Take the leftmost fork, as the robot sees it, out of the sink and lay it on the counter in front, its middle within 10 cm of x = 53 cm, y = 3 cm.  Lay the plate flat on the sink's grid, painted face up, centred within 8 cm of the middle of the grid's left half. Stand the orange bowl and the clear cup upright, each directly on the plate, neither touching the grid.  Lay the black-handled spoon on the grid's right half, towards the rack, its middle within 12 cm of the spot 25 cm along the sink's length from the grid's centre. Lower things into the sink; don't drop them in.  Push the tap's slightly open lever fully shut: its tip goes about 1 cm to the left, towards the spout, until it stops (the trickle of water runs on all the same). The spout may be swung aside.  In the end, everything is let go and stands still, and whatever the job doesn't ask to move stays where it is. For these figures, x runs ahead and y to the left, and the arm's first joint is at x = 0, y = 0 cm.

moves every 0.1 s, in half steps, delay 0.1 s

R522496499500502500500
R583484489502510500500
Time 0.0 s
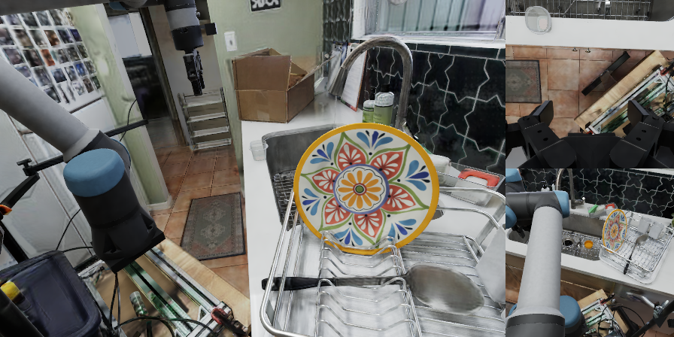C528 R461537435501600501509501400085

R673470465502520502500
R773462423504530501500
R742470428504526501500
R802476374504532501500
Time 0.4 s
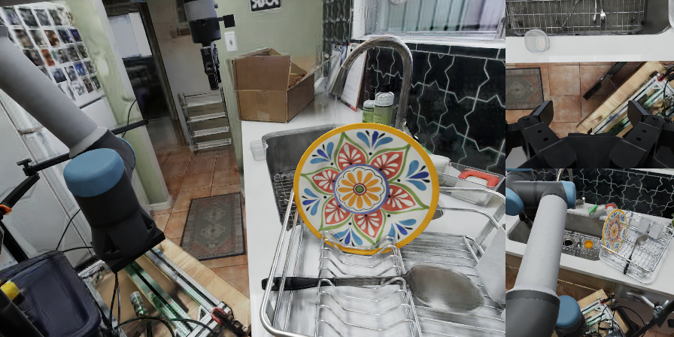C528 R478534432501600502502502400085

R728488394504524501500
R779500329504532501500
R713504360504524501500
R751518293504530501500
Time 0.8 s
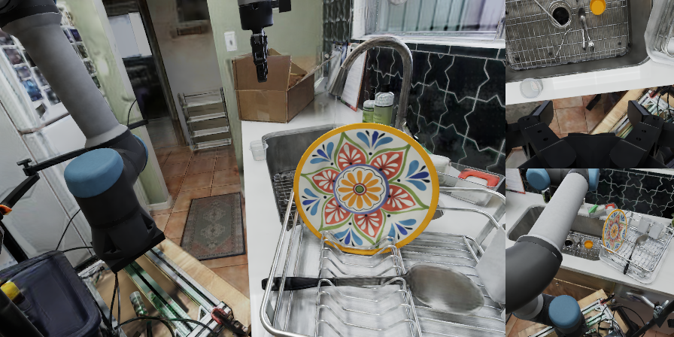C528 R510532418501600504490504401085

R689518333504524499500
R707530282504528499500
R649526329504520499500
R648534307504522499500
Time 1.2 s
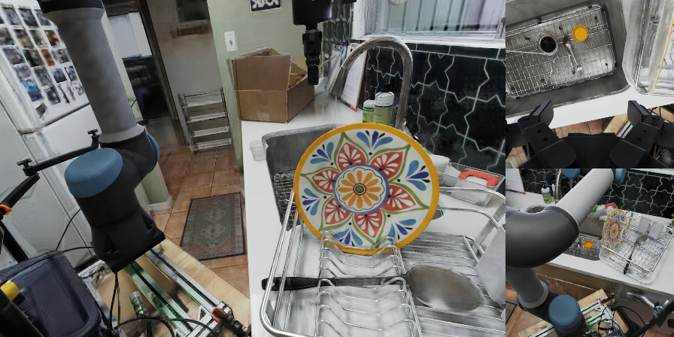C528 R536533396501600505479505402085

R619534330502518500500
R585528371502512500500
R554520415502508500500
R529512453
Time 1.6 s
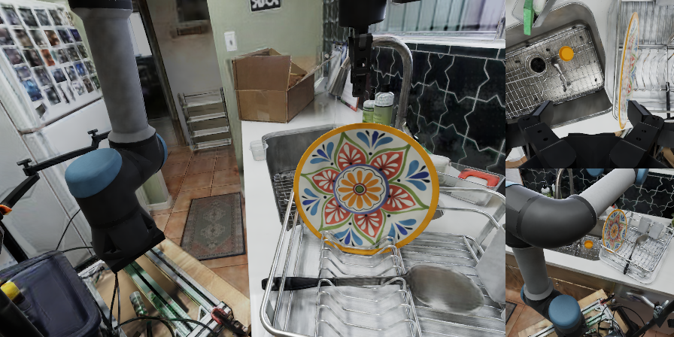C528 R551537376502600506472506404085

R514508475
R506506489
R503504493
R502504498
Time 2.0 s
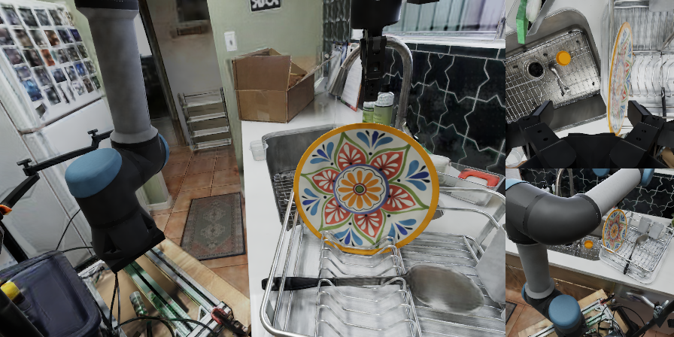C528 R553538372502600506470507405085

hold
hold
hold
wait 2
R493508497484500504460
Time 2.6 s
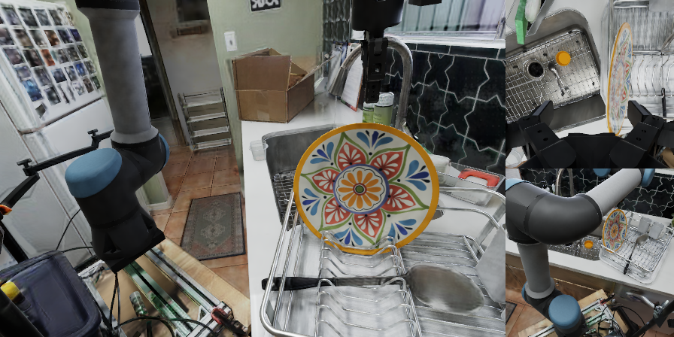C528 R554538371502600507470507405085

R489518492471500509460
R484528488458500515460
R479536485450500516490
R479538485450500516460
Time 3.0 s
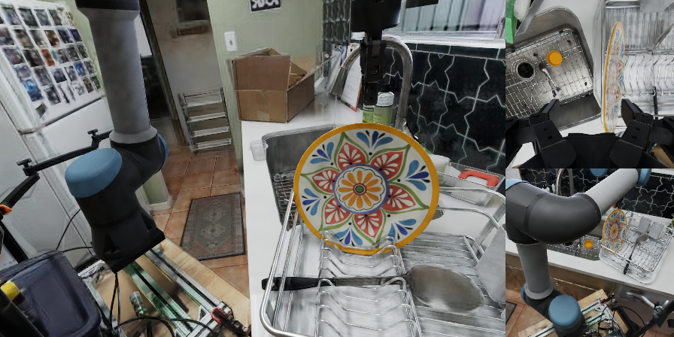C528 R553539370499600497470497405064

R481540485454498515469
R484540486463498512481
R488542488475498508481
R490542487485500506493
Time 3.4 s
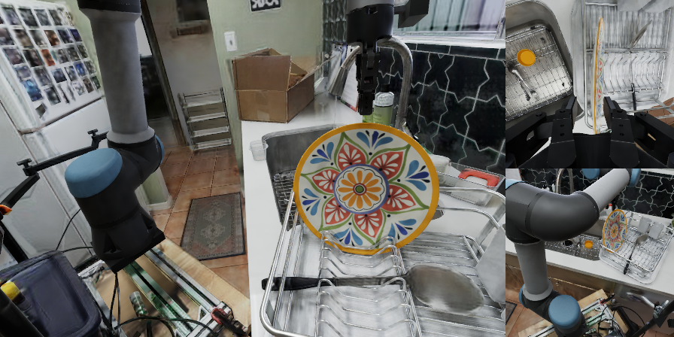C528 R551544368494597478471477407029

R492544489490500504500
R492544489
R492544489
R492544489
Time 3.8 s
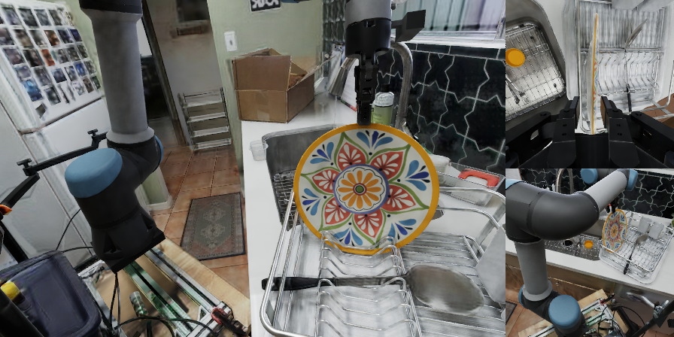C528 R550549367492596473472472408025

R494544489
R495536491
R495526493
R495516495500500502475
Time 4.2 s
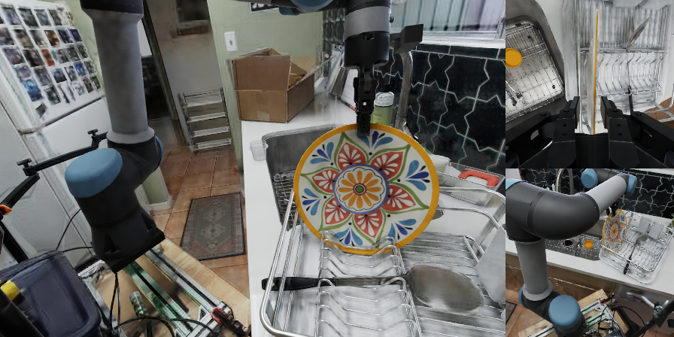C528 R550553366492596473472472408025

R495510497500500502475
R497506496500500502475
R498504498
R498502498500500500489
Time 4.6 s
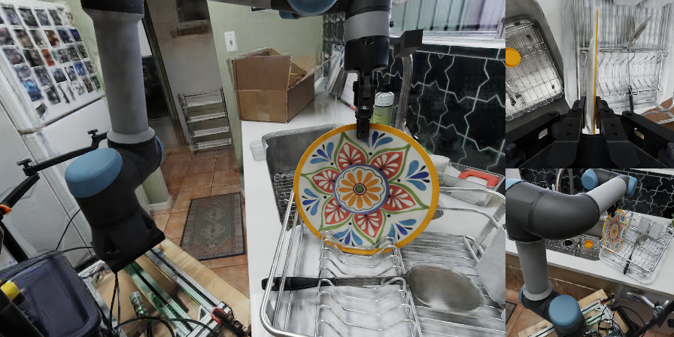C528 R549554366492596473472472408008

hold
hold
hold
hold
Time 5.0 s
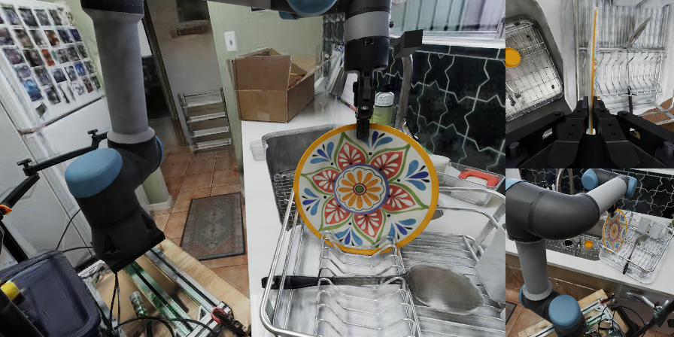C528 R549555365492596473472472408004

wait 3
R499490504
R502480510
R502480510
R502468514
R504462516
R504466514
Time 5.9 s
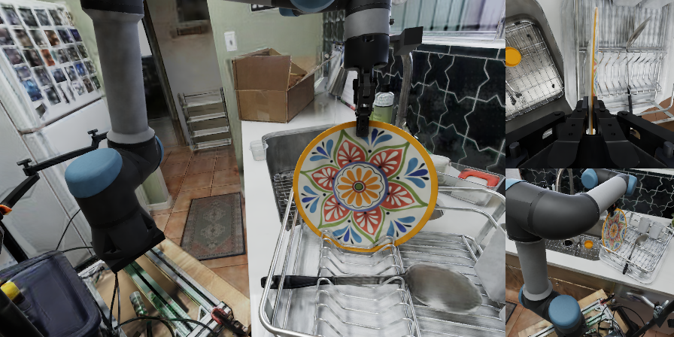C528 R549553366491596473472472408004

R504460516
R506456515
R506462513
R506456515
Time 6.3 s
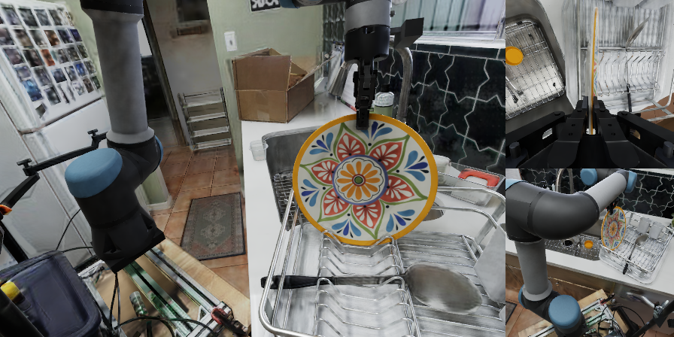C528 R550550367491596473472472408004

R505454517
R504460516
R504456516
R505452517
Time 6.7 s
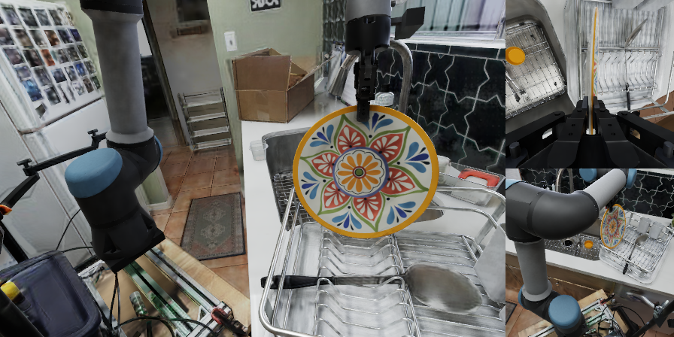C528 R550546369491596473472471408004

R504458516
R505456517
R505452517
R504460516
